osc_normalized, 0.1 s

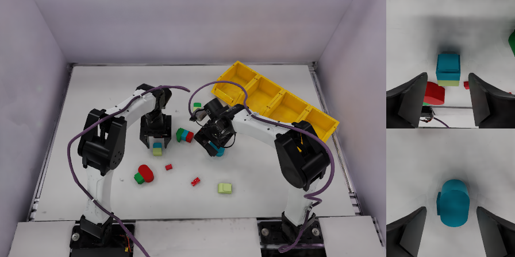R 309 -78 40, 20 24 -95, 77 -64 -1, 70. L 322 145 38, -4 2 -100, 1 -100 -2, 59. Camera -149 25 952, 51 -2 -86, -2 -100 1

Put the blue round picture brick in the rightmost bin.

[-0.008, -0.004, -0.019, -0.002, 0.011, 0.000, -0.38, -0.010, 0.001, -0.014, 0.004, 0.002, 0.000, -0.23]
